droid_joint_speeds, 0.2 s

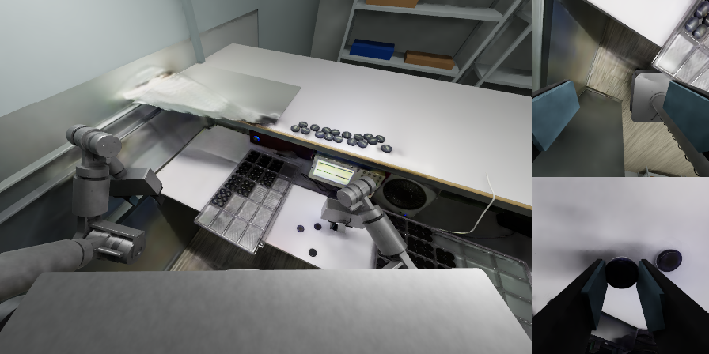R joints 121 -101 63 80 5 -112 47, 368 -291 53, -1 -1 -100, 29 96 -1, 28. L joints -121 -89 106 -109 -15 139 -25, 402 408 203, -1 -1 -100, 1 -100 1, 82. Torso joints 89. Base. Camera 74 -1 752, 62 -1 -79, -1 -100 0

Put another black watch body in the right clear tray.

[-0.13, 0.36, 0.02, 0.72, 0.23, -0.43, 0.01, 0.72, 0.00, 0.00, 0.00, 0.00, 0.00, 0.00, 0.00, 0.00, 0.000, 0.001, 0.001, 0.01]
